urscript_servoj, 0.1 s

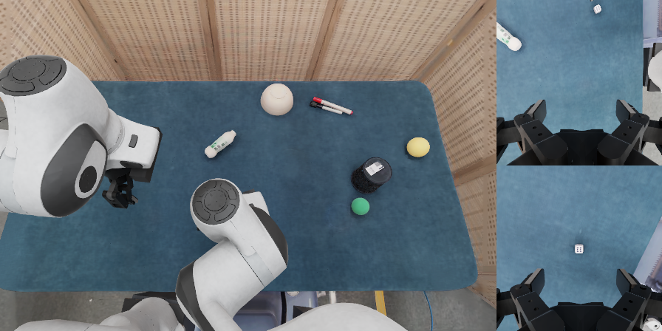R joints 26 -11 26 -154 8 144 65, 256 66 150, 0 0 -100, -90 -43 0, 85. L joints 0 -40 1 -154 1 112 45, 322 261 296, -4 0 -100, -100 -1 4, 85. Camera 167 7 873, 35 4 -94, 12 -99 0
servoj([0.4572, -0.1916, 0.4523, -2.6863, 0.1427, 2.5097, 1.1322]) # right
rq_move(1) # right
servoj([0.0027, -0.6943, 0.0146, -2.6846, 0.0175, 1.9483, 0.7911]) # left
rq_move(0) # left

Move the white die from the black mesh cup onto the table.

servoj([0.4540, -0.1829, 0.4515, -2.6816, 0.1403, 2.5125, 1.1323]) # right
rq_move(0) # right
